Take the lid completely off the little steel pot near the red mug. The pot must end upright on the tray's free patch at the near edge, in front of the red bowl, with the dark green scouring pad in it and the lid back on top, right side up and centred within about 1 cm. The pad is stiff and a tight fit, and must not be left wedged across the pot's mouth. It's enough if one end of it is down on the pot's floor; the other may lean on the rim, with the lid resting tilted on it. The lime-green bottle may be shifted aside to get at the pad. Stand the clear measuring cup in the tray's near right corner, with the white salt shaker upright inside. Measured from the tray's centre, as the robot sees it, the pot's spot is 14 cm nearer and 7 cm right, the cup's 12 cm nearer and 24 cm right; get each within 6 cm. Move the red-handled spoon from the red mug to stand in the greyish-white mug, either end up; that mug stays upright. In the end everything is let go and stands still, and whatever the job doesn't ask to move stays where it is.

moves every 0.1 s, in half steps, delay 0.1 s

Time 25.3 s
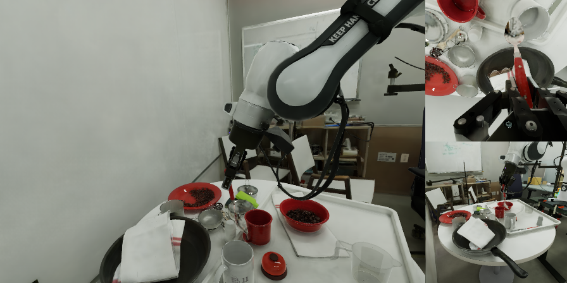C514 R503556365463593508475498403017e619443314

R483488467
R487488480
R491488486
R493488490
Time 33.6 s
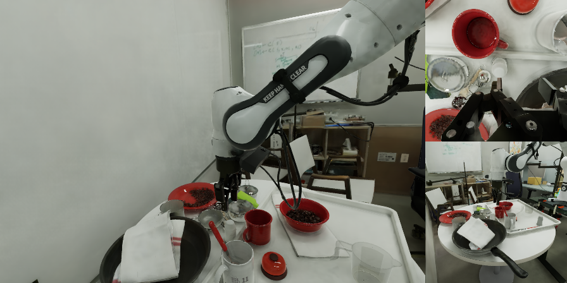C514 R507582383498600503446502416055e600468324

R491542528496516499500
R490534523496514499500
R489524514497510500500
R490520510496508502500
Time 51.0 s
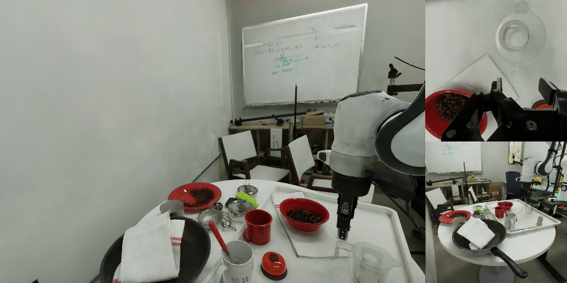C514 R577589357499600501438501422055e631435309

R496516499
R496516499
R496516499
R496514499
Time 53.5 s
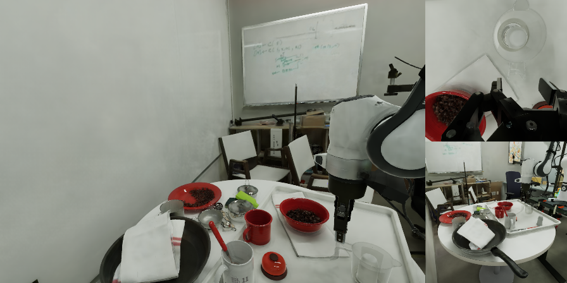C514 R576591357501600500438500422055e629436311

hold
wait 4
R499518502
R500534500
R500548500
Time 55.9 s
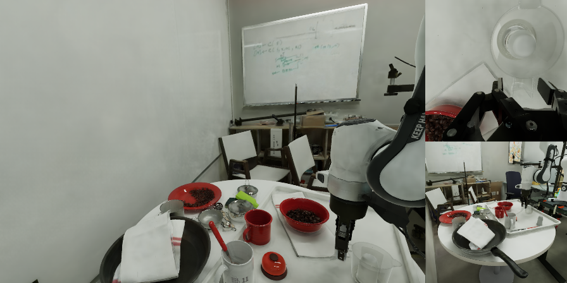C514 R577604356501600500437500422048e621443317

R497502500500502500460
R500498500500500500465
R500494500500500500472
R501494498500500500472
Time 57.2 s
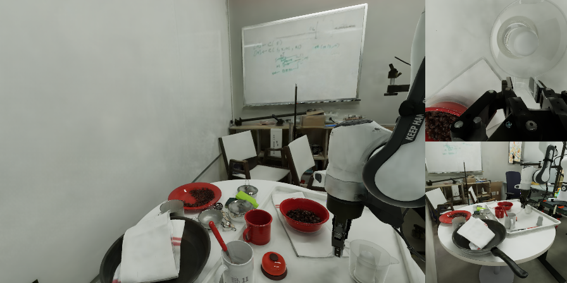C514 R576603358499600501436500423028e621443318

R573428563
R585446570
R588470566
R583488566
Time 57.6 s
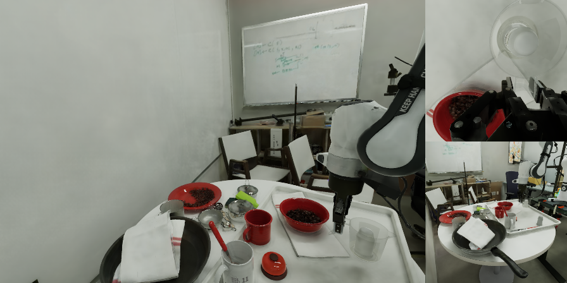C514 R583594369498600501435500424028e629439317

R579496565498496496490
R574498568
R566500575
R560502580
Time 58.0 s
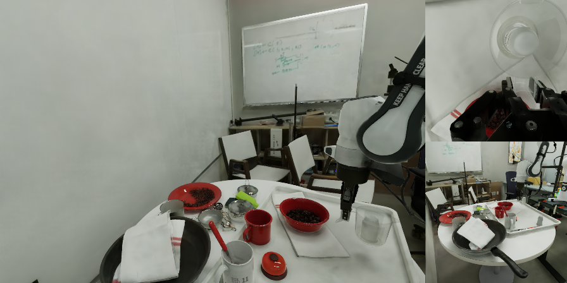C514 R594592379499600501436500423028e634438320

R556506585
R551514589
R547520591496498495490
R544524594495498496490
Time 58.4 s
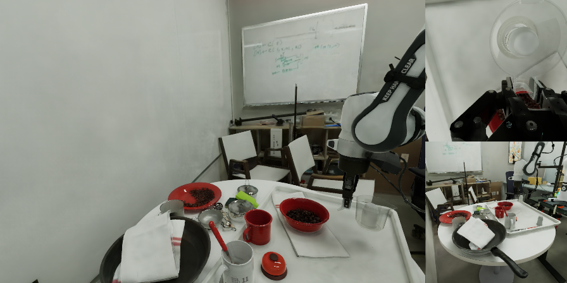C514 R602591391499600502436501423028e637439324

R540528596495498496490
R536528598
R535530597
R524528571
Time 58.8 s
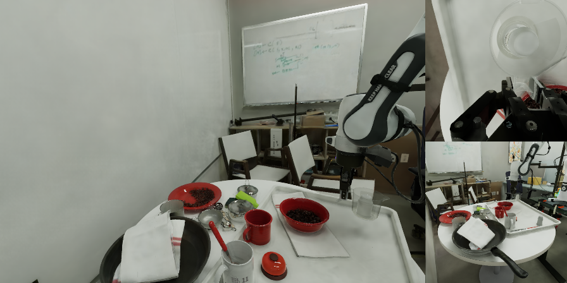C514 R608592404499600502436501423028e638443330

R520536563
R517542553
R515544549
R516542545
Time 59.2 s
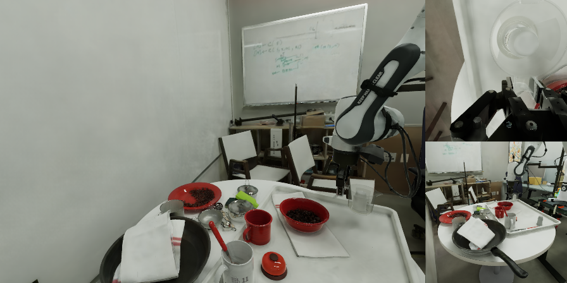C514 R611594414499600502436501423028e638447336

R515540539
R511532528
R507530520
R505530514
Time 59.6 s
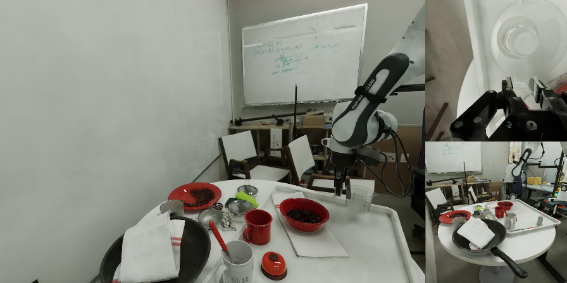C514 R613598419500600502436501423028e637451340

R503532510
R504534508
R504534508
R506534509
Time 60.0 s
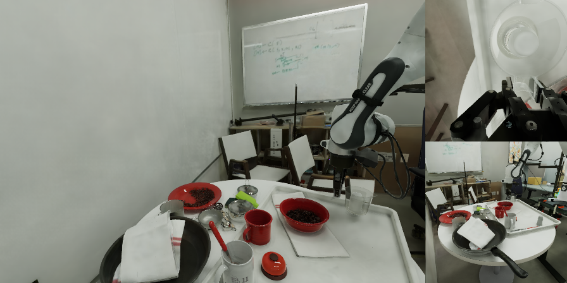C514 R613600420500600502436501423028e637453342

R505528506
R504522505
R502518504
R500516503
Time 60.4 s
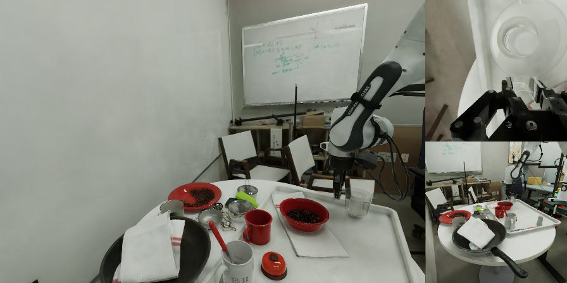C514 R614602421500600501436501423028e637454343

R500516503
R502516501
R502514501
R502510501
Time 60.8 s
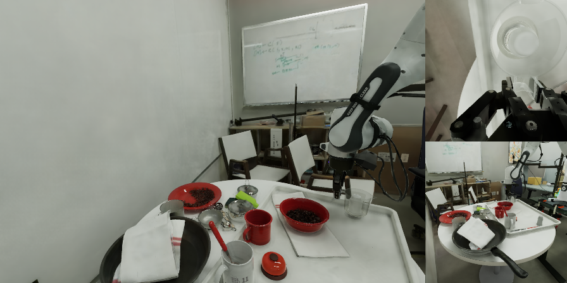C514 R614603421500600501436501423028e636455344

R502506501
hold
hold
R501496498
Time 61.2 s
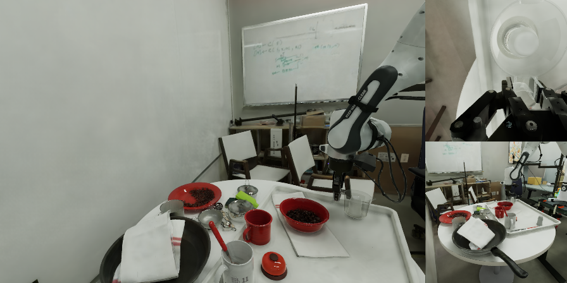C514 R614605421500600500437500423028e636456345

R501496498
R501496498
R501496498
R501496498
R501496498
R501496498
R501496498
R501496498
R501496498
R501496498
R501496498
R502498497
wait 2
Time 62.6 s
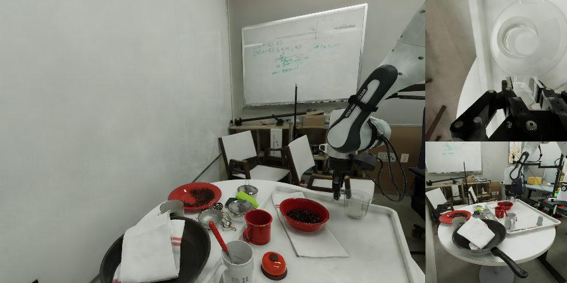C514 R614604422500600500437500423028e636456344

R502500497
R502500497500500500518
R501500496500500500518
R501500496500500500518
R501500496500500500512
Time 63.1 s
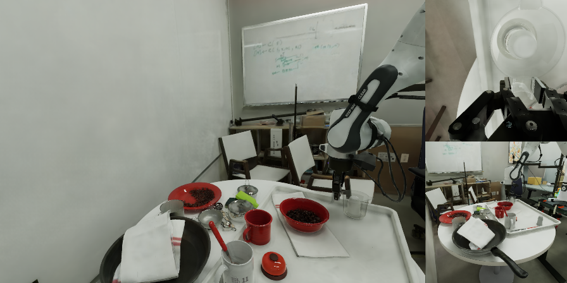C514 R614604422500600500437500423037e636456344

hold
hold
hold
hold
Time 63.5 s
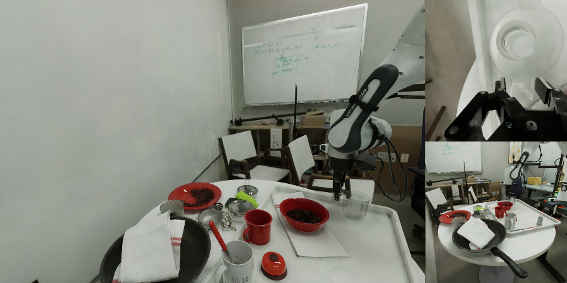C514 R614604421500600500437500423045e636455344

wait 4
R499480502
R499460502
R496420502
R494386498
R468398496498498499484
R440422493501496498484
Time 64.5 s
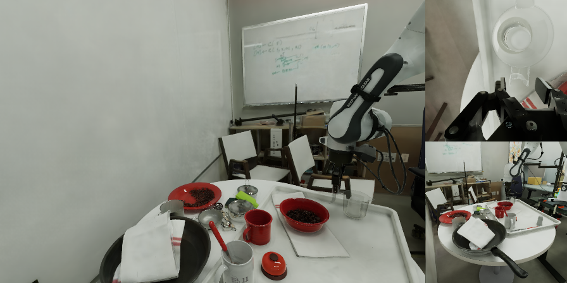C514 R613594422499600500437499423044e638451340

R424456491501496498487
R412490491
R407508497501498496500
R404514508500498497500
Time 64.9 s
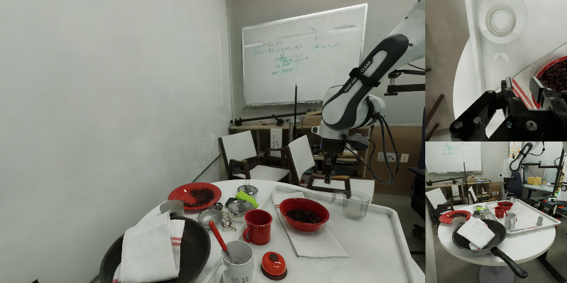C514 R602585420497600501439499421030e636447335

R430516517
R428520523
R424522525501500496500
R408524526501498496500
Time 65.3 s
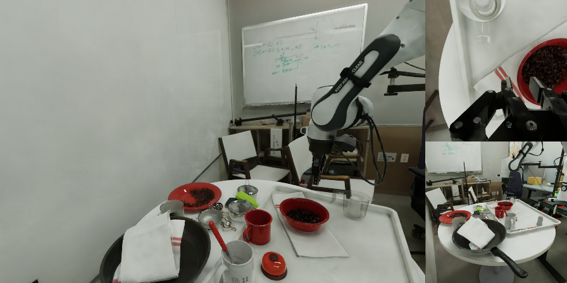C514 R590585419496600501440499420030e632448335

R425522523
R420524522
R418524523501498496500
R408524526
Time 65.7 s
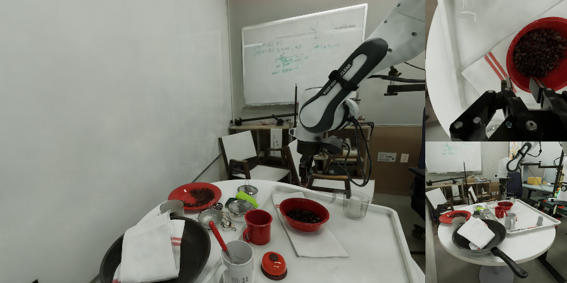C514 R579586420495600501442499419030e628452336

R428524523
R422524524502498494500
R419526524504498495500
R406526524
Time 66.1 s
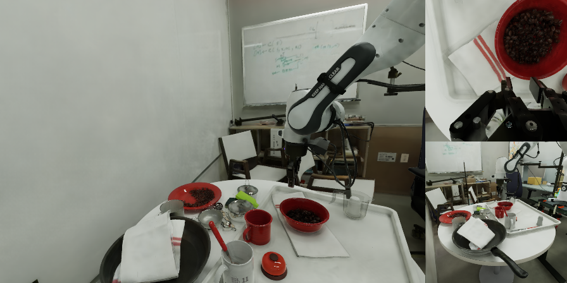C514 R568586420495600502444498417030e624456337

R426524522
R422526521501498496500
R418526523
R406526524502498497500
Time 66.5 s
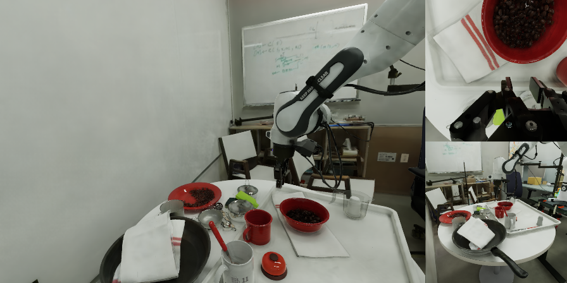C514 R556587421494600502445498416030e619460338

R426526525
R422530524
R418532523502500494500
R406534524504498495500
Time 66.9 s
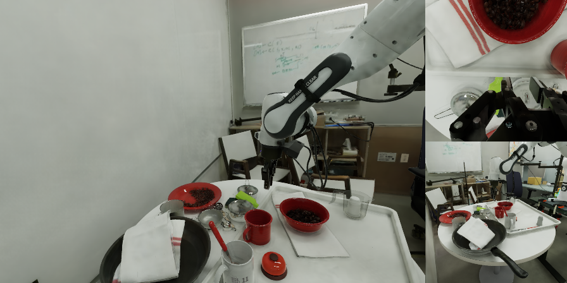C514 R545588421493600502447498415030e615466339

R425532523
R428538523
R438542523502502494500
R440542523502504494500
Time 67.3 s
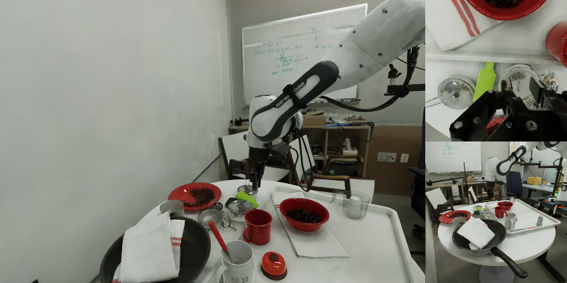C514 R534589421492600503449498414030e610473340

R445540523502504494500
R452538521504504495500
R464534521504504495500
R473532519504504495500
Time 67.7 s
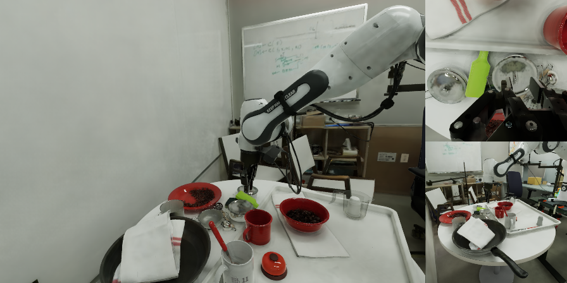C514 R526591422492600502449498414030e607480341

R480530517502504494500
R481530516502504494500
R479530514502504494500
R479530514504504495500
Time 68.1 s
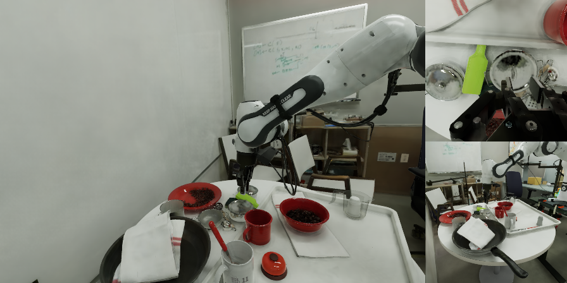C514 R523593423492600502449498414030e606485341

R480532513504504495500
R486530512504504495500
R493526512502504494500
R497524510502504494500
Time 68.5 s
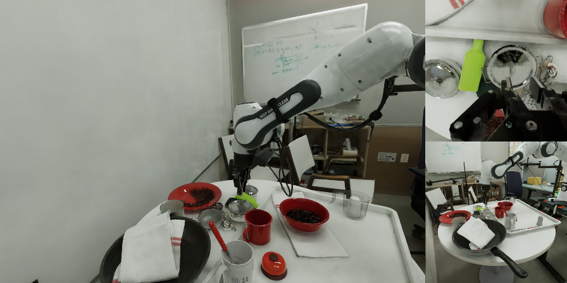C514 R520594423492600503450498414030e604488341

R500520510502504494500
R502520511502504494500
R503520510502504494500
R500518510502504497500
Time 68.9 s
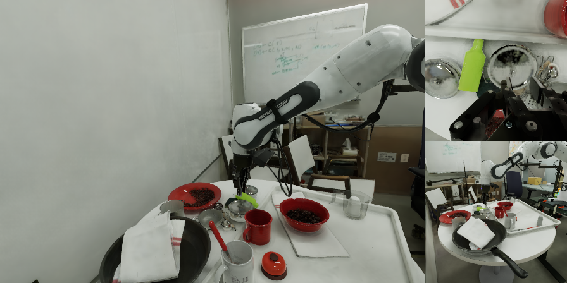C514 R520595423493600503449499414030e604490342

R498512509
R498504506
R499498504
R500494503
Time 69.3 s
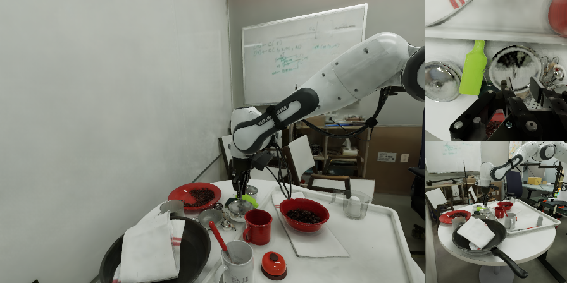C514 R520598424495600504448500415030e604493342

R500494500
R501496498
R502498497
R504500495
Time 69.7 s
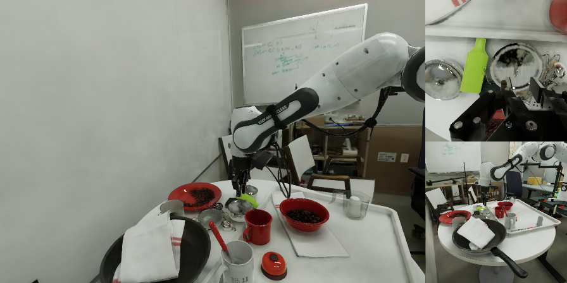C514 R520597425494600504448500415030e604493342

R504500495
R504498495
R502498497
R502498497
R502498497
R502498497
R502498497
R502498497
R502498497
R502498497
R502512497
R500524497
R498536499500502500500
R496544502
R492548504
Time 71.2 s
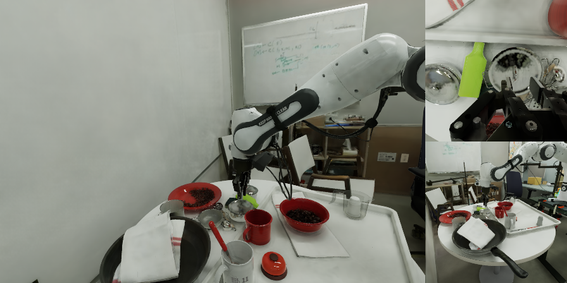C514 R521599424495600503448500415030e604493342

R490548507
R486544509
R482538514505504504500
R480532517506504505500
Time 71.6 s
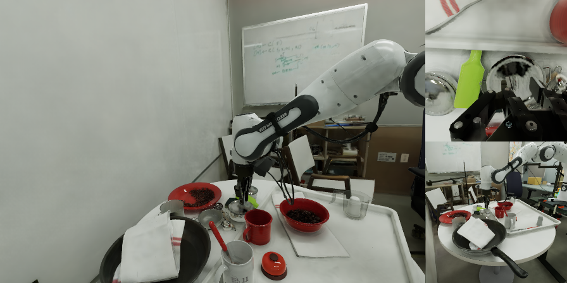C514 R523604422497600501448499415030e604495343

R476528519506504505500
R476522519506504505500
R476518519506504505500
R478516519506504505500
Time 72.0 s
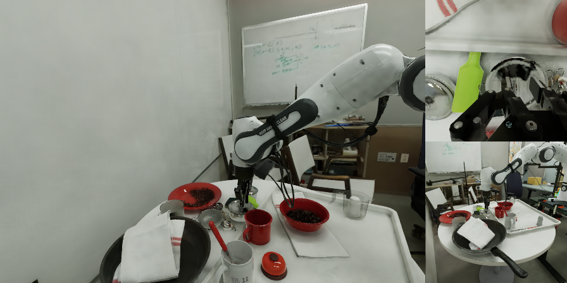C514 R523606422497600501448499415030e603497343

R478514519506504505500
R480514517506504505500
R480512517506502505500
R482504517506502505470
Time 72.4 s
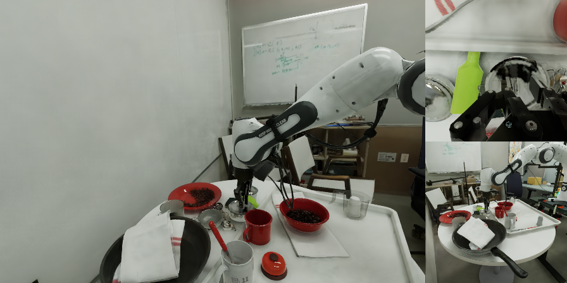C514 R522608422496600501447499415030e603499343

R485496516505500504470
R492492511503500502472
R496494509502500501481
R500494507503500500490
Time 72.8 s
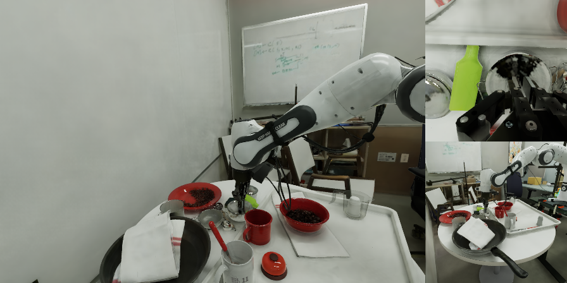C514 R520609424495600503446500416007e603502343

R502494504
R503494502
R503496500
R503496500
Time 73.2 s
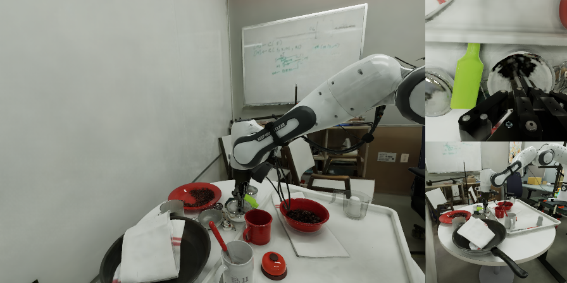C514 R520609424494600504446500416003e603502343

R501496498
R501496498
R501496498
R504474498
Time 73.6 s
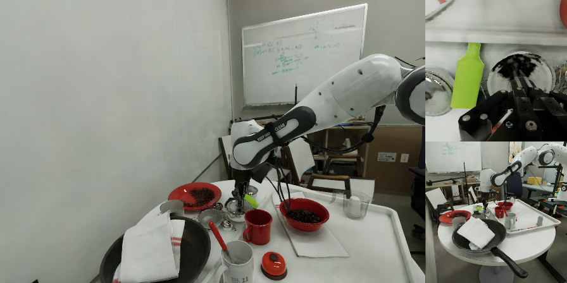C514 R520608424495600504447501416003e603501343

R505454496
R511414488
R521382476497502498497
R543390450497508498497
R564410425495514496497
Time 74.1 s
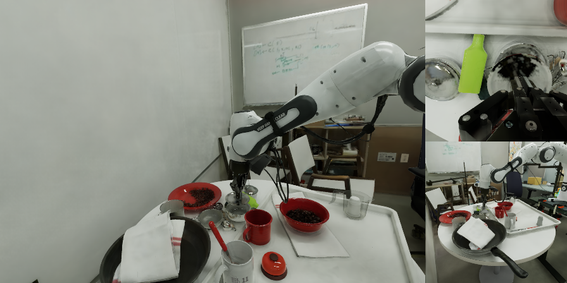C514 R518598426493600506446502416003e603495342

R580436408494516495497
R590466395494520495497
R596484390494520498497
R596494387496522499497
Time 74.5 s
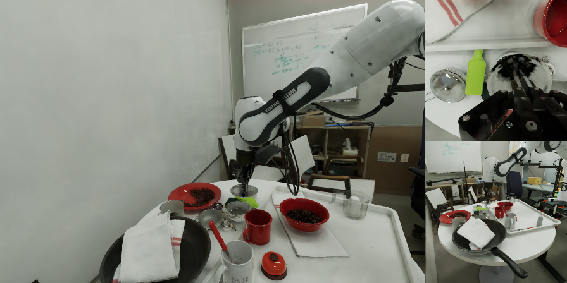C514 R525589418495600506439502421003e606477338

R578496406496516499497
R576492407496518499497
R573490407496518502497
R575488401496522502497
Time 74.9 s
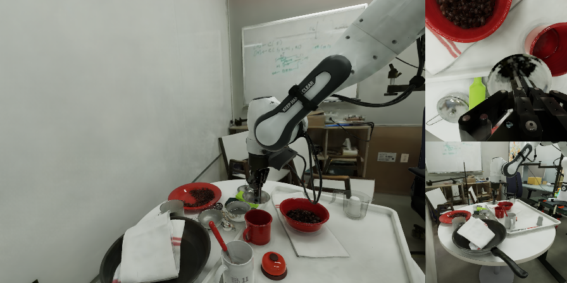C514 R535589408496600507432502427003e609464332

R561488416496516502497
R562488414496518502497
R562486411496518502497
R570488405498522503497
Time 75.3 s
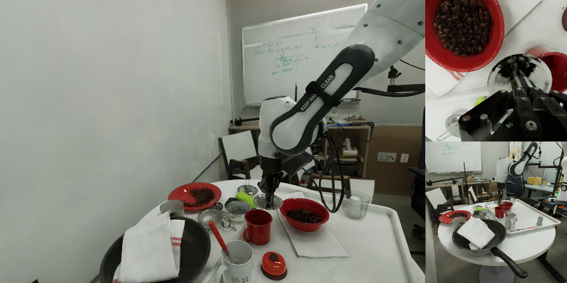C514 R543589399497600507426503433003e612456327

R556488419496516505497
R558490416496518505497
R560490415496518505497
R566492409498520503497
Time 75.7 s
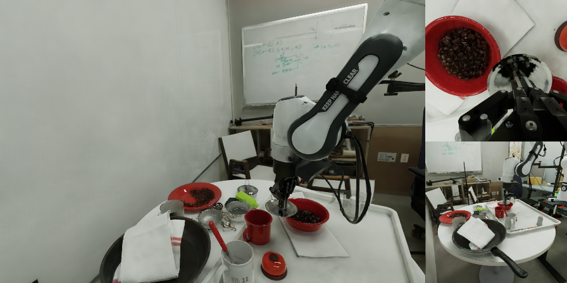C514 R551590389498600507420502440003e616450322

R552492424498516503497
R552496421498516503497
R555502421498516503497
R561508413498518503497
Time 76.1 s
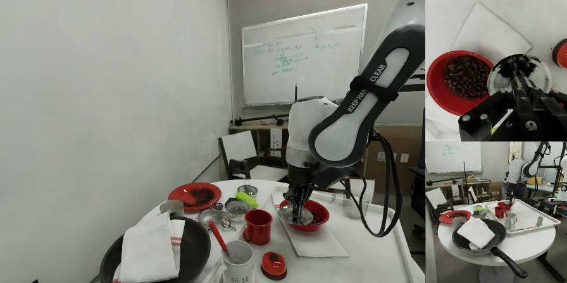C514 R559591380498600507415502447003e618445318

R549504429498514503497
R549510429498514503497
R549516429499514504497
R555524424499516504497
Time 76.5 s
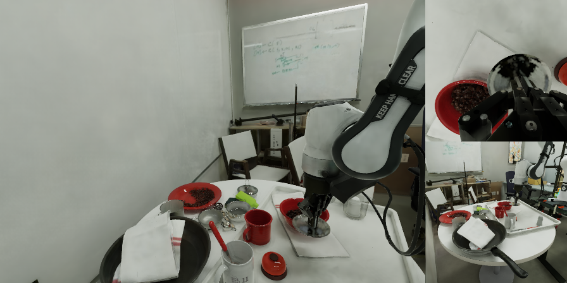C514 R566594370499600507412502453003e620443315

R545518437498512503497
R545522437499512502497
R545524437499512502497
R550530430500514503497
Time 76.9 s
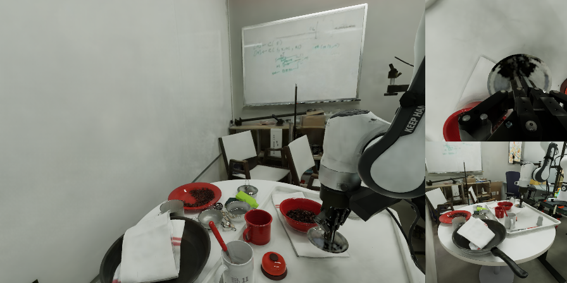C514 R573599362499600507409502459003e620442313

R539522442500510503497
R533532450499508502497
R525540461499508502497
R518546466498506503497
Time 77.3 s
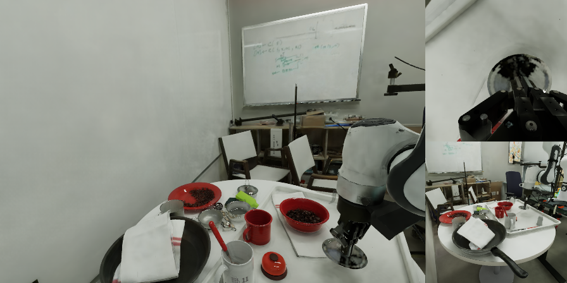C514 R580603354499600507407502463003e619442312

R516548469498506503497
R512544474499506502497
R508532483
R501528488
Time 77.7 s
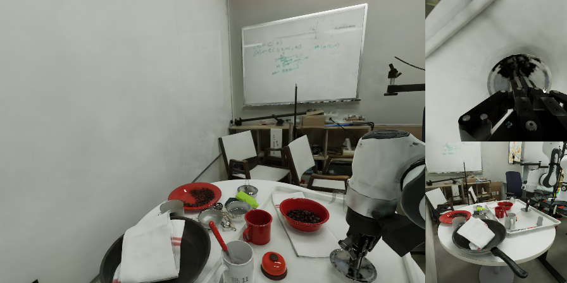C514 R583609351499600507406502465003e616445314

R497524490
R494524491
R493526492
R492528494
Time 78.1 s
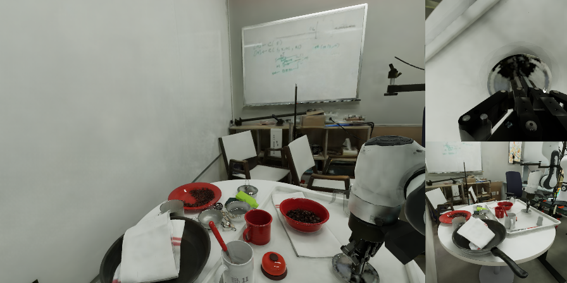C514 R584612350499600508406502466003e614447315

R491528498
R490524500
R487518500
R487514500
